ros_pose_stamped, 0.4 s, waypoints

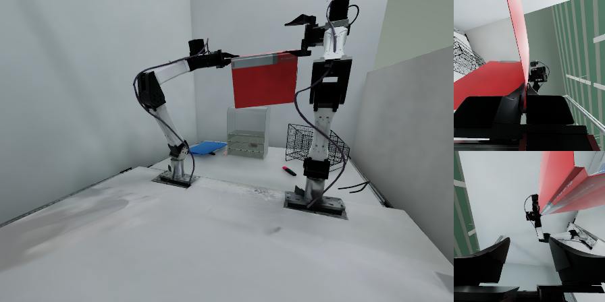R 202 -148 622, 41 91 6, 16 -1 -99, 89. L 251 92 576, 60 -78 18, -25 2 97, 2. Camera -700 -224 399, 89 34 -29, 36 -93 0
right_pose: {position: {x: 0.2022, y: -0.1480, z: 0.6218}, orientation: {x: -0.680, y: 0.096, z: -0.207, w: 0.697}}
right_gripper: {position: 0.0893}
left_pose: {position: {x: 0.2509, y: 0.0923, z: 0.5761}, orientation: {x: 0.624, y: 0.150, z: 0.316, w: 0.699}}
left_gripper: {position: 0.0022}

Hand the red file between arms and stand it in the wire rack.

right_pose: {position: {x: 0.2665, y: -0.1339, z: 0.5868}, orientation: {x: -0.679, y: 0.079, z: -0.220, w: 0.695}}
right_gripper: {position: 0.0899}
left_pose: {position: {x: 0.2505, y: 0.0924, z: 0.5759}, orientation: {x: 0.623, y: 0.147, z: 0.318, w: 0.699}}
left_gripper: {position: 0.0000}
